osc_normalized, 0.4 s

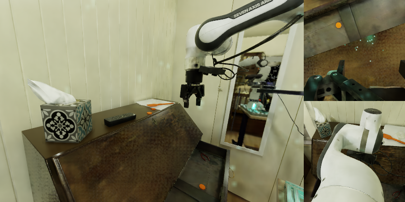R 449 61 494, -10 2 -100, 14 99 1, 88. Camera 190 591 634, 69 -69 -22, -70 -72 6

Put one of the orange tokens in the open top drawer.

[0.370, 0.015, -0.030, 0.006, -0.038, 0.110, -0.99]
